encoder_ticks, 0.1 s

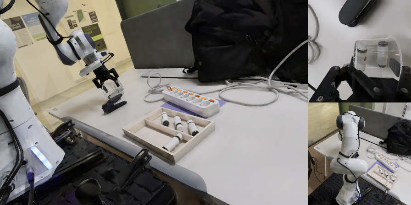R joints 30 41 11 -105 -33 141 28, 503 382 69, 14 -19 -97, -58 78 -23, 78. Camera -19 -620 373, 56 73 -38, 68 -67 -29
2389,2512,2175,853,1668,3652,2371,78

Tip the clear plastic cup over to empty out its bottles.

2462,2507,2133,863,1610,3597,2448,77
